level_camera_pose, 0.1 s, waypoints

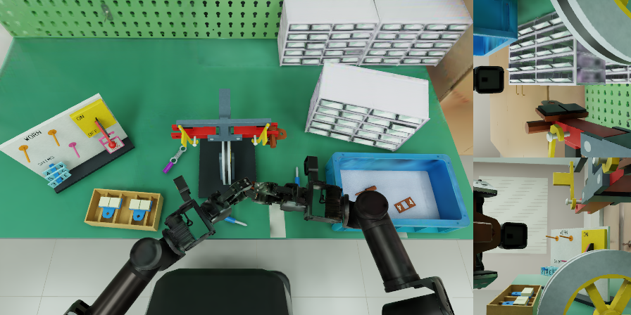R 49 778 263, -99 -3 14, -3 100 1, 70. L 32 777 279, 81 0 58, 2 -100 -2, 70. Camera 990, 0 90 43, 100 0 0
R512694316401497514497600501070 L508694320581500558502400498070

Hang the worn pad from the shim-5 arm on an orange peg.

R512694316401497515497600501090 L508694320582501558503400498029
